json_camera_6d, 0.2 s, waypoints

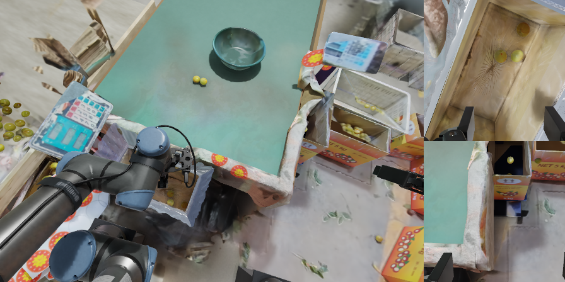R 412 80 459, 5 -9 99, 94 33 -2, 87. L -175 125 764, -11 41 91, 6 91 -41, 58. Camera 1240, 9 -39 -91
{"right": {"position": [0.412, 0.080, 0.459], "rotation": [0.325, -0.940, -0.101, 0.944, 0.329, -0.021], "gripper": 0.087}, "left": {"position": [-0.175, 0.125, 0.764], "rotation": [0.993, -0.009, 0.119, 0.057, 0.912, -0.406], "gripper": 0.058}}

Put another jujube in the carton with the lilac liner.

{"right": {"position": [0.412, 0.080, 0.459], "rotation": [0.325, -0.940, -0.101, 0.944, 0.329, -0.021], "gripper": 0.087}, "left": {"position": [-0.159, 0.081, 0.736], "rotation": [0.989, -0.105, 0.108, 0.135, 0.937, -0.321], "gripper": 0.058}}
